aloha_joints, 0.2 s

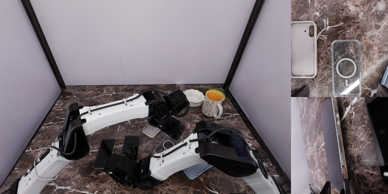R joints 85 131 79 14 26 97, 151 153 29, 53 64 -56, -20 -54 -81, 27. L joints -66 142 139 -65 -11 -24, 260 -101 115, 32 -26 -91, -64 -77 0, 92. Camera -174 -5 666, 77 0 -64, -1 -100 -1
[-1.159, 2.474, 2.427, -1.142, -0.192, -0.414, 0.98, 1.488, 2.288, 1.382, 0.239, 0.449, 1.696, 0.29]

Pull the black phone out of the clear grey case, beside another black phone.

[-1.176, 2.433, 2.523, -1.285, -0.200, -0.427, 1.00, 1.507, 2.180, 1.274, 0.197, 0.460, 1.743, 0.28]
